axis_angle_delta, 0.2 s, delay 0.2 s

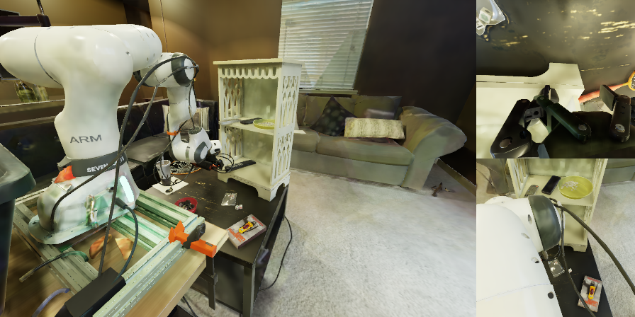R 659 146 137, 53 6 -85, 1 100 7, 76. Camera -204 -507 674, 79 45 -41, 49 -87 0

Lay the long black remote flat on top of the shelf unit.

position: 4.8 -5.1 1.2; rotation: 0.35 -0.01 -0.94 8.1; gripper: 7.6
